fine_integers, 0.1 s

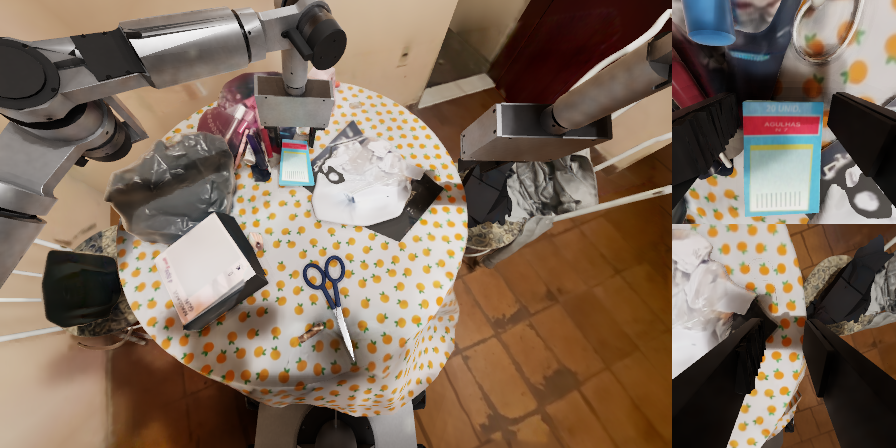R 659 -270 114, 34 0 -94, -2 -100 0, 32. L 797 102 35, 17 17 -97, 13 -98 -15, 72. Base. Head 0 66. Camera 372 0 472, 41 0 -91, 0 -100 0
65879,-27028,11366,-30926,343,-5472,3228,79698,10209,3519,-29612,-1674,-2749,7180,0,0,0,9,11519

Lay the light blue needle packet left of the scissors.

65857,-27034,11383,-30924,352,-5467,3149,79731,10164,3392,-29626,-1635,-2772,7181,-3,1,-2,-8,11526
